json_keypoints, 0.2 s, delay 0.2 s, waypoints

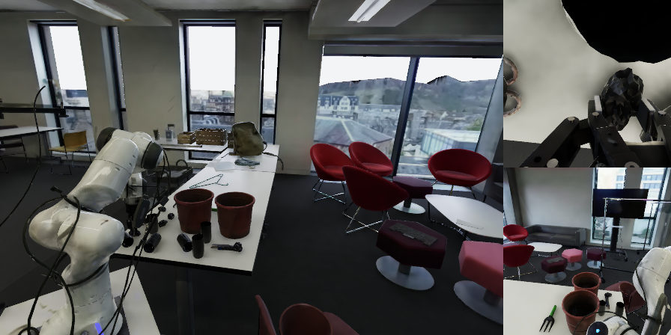R 208 574 18, -9 -8 -99, -49 -86 12, 37. Camera 38 -740 735, 56 78 -28, 82 -57 3
{"arm": {"points": [219.8, 583.4, 137.0, 222.4, 598.5, 14.6, 194.5, 549.2, 21.2]}}

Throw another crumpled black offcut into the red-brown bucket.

{"arm": {"points": [223.5, 578.0, 156.7, 221.8, 575.8, 36.3, 211.6, 558.7, 38.5]}}
